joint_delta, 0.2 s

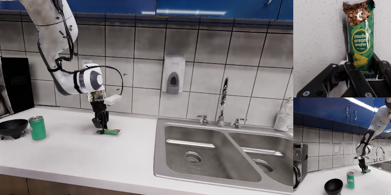R joints 4 27 -6 -117 -14 142 -80, 589 -55 18, -3 -20 -98, -100 5 2, 33. Camera -77 -346 382, 97 11 -24, 13 -99 6

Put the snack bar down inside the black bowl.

R506507495502498511504467
